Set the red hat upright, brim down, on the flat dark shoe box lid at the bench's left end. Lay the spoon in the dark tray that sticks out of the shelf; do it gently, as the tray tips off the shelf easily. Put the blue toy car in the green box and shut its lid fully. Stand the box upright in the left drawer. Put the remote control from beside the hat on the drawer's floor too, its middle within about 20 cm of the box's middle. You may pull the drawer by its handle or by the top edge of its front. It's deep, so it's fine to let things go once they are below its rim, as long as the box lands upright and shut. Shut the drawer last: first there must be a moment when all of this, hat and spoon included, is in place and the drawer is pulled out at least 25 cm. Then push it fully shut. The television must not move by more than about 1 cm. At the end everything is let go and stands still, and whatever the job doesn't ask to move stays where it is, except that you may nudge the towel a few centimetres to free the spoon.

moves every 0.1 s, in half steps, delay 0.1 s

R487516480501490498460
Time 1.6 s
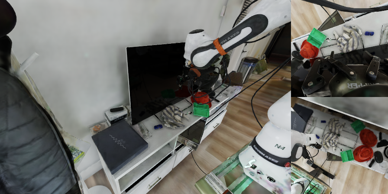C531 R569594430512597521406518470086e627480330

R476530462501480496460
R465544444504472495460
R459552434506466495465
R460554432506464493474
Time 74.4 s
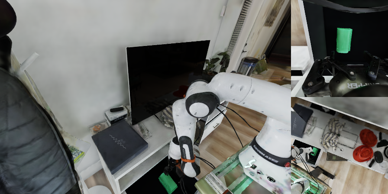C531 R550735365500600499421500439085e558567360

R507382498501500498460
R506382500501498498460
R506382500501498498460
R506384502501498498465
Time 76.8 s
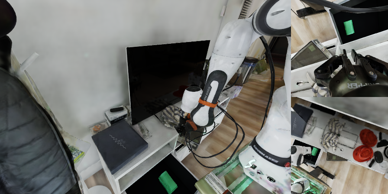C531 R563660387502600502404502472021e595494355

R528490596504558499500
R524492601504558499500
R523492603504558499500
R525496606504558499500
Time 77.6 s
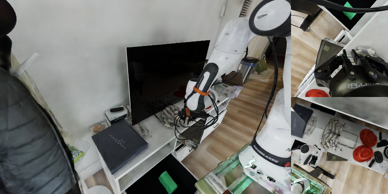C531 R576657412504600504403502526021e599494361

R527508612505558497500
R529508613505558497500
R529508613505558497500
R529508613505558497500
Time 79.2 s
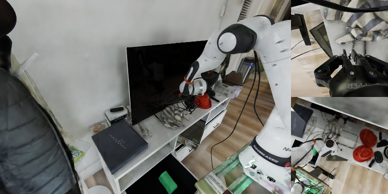C531 R596662457509599503455501589021e594509379

R489526543502508501500
R489524538502508501500
R487522538502506501500
R487522538502506501500
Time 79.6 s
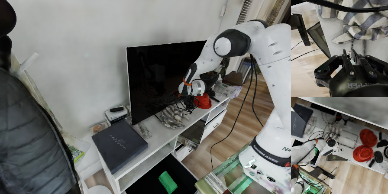C531 R597665460510599503457501590021e593513382

R487522538
R487524538
R488520534
R488516532
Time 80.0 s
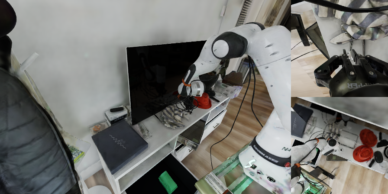C531 R596667461510599503457501590021e593515384

R488510528
R486508525
R486506525
R487504523
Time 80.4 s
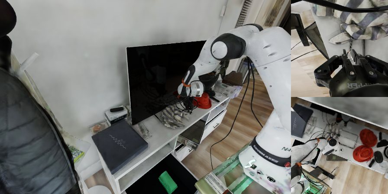C531 R596668462510599503458501591021e593516385

R490504520
R494504513
R498504508
hold
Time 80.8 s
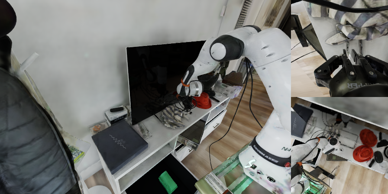C531 R595669465509599504459500591021e593518386

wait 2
R501498498
R501496498
R501496498
R501496498
R501496498
R501496498
R501496498
R502522501
R501540502
R503548505
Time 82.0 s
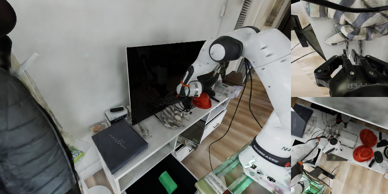C531 R595670465509600503459501591021e592519386

R505556510
R506556516
R505552518
R503542520
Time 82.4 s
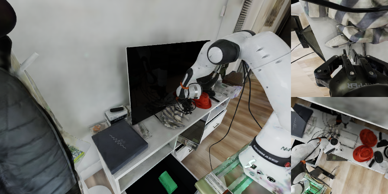C531 R595676464510600501460503591021e592522389

R503536518
R501532517
R502530515
R502524515
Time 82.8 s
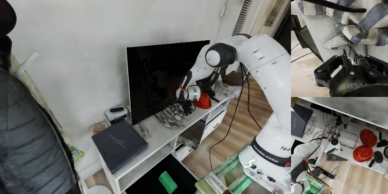C531 R596680465510600501460503591021e592526391

R500522513
R500522513
R500522513
R500522513
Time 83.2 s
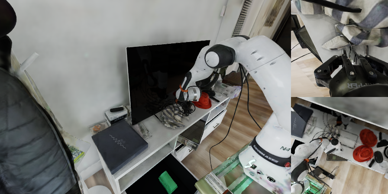C531 R596681465510599501459503591021e592527392

R501520511
R501516511
R501514511
R499512510
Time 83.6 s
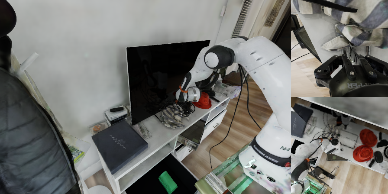C531 R596683465510599501459503591021e592528392

R499512510
R500510508
R500508506
R501506504
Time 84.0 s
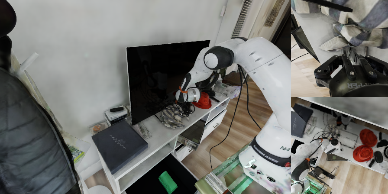C531 R596683466510599503460501592021e592529392

R501506502
R502506501
R502506501
R502506501
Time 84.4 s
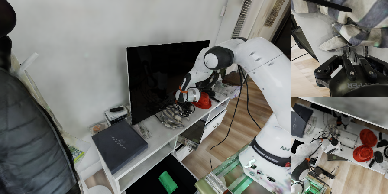C531 R596683467509599504460500592021e592529393

R502506501
R502506501
R502506501
R502506499
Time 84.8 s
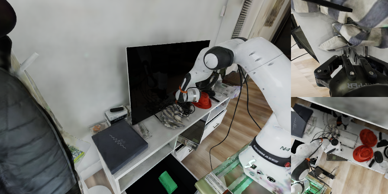C531 R596683467509599504459500591021e592529393

R502506499
R502506499501498498478
R502506499501498498478
R501506498499500498480
R502502492498500499490
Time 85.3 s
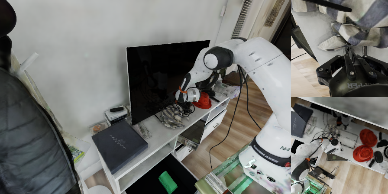C531 R596683467509599505459500591007e592529393

R500500500500500500495
R500500500500500500495
R500500500500500500495
hold
R508498502
R515496507
R526496512
R535496515
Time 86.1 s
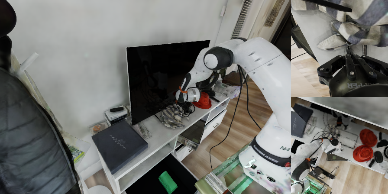C531 R596683468509599505459500591004e592529393

R541496516
R543496517
R543496517
R541496516
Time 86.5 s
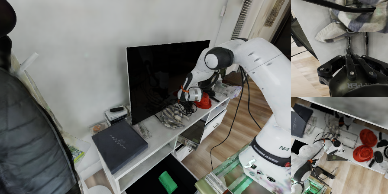C531 R602683471509599505459499591004e595530395

R540496514
R540496514
R538480505498494499495
R537464496498486499495
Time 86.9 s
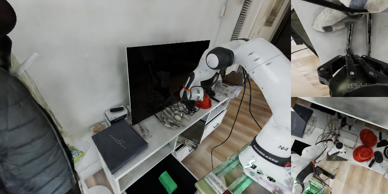C531 R608683474509599505459499591004e598530397

R532440483496478501495
R525414472496472501495
R522394454495466503495
R518382439495460503495
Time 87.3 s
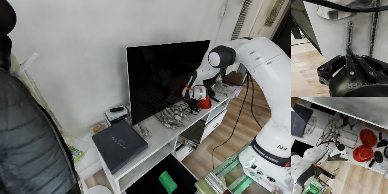C531 R614681474509599505450500587004e602528397

R517390422495454503495
R517404409494448505495
R515426400493446504495
R514442398493446504495
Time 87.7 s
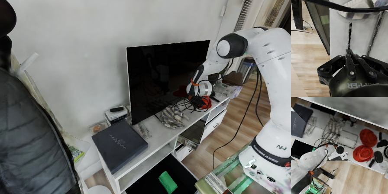C531 R617670469507600506432501573004e607517393

R512458397493444502495
R510468398495444503495
R509474400495444503495
R509478400495444503495
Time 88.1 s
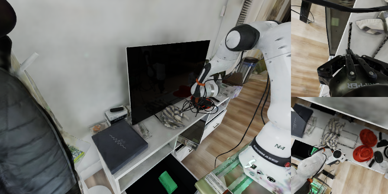C531 R619668457505600504414502552004e613510390

R510478403495444503495
R512478403495444503495
R512480405495444503495
R512482405498444501495
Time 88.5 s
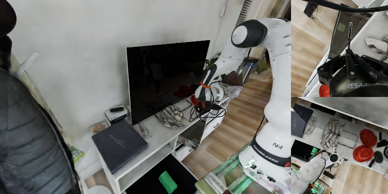C531 R620670446503600503404502526004e618508390

R510492403498444501495
R509500400498444501495
R506514402495446503495
R505526406497450503495
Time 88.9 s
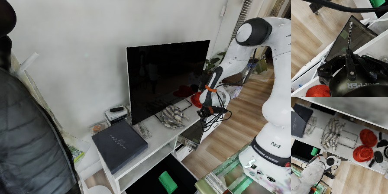C531 R621673435501600502400501499004e623507390

R504544418498460501495
R501556427499468502495
R499546448498478501495
R497544460499486502495
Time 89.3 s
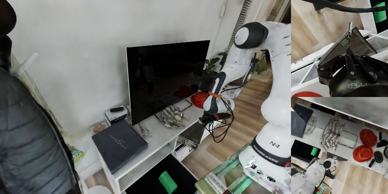C531 R621680425500600501402500480004e624511394

R498538472500492500495
R497536480
R497532482
R498520487
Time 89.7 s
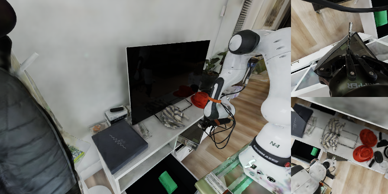C531 R621686421499600501403499477004e624518399

R497516489
R497512491
R497510491
R497510491
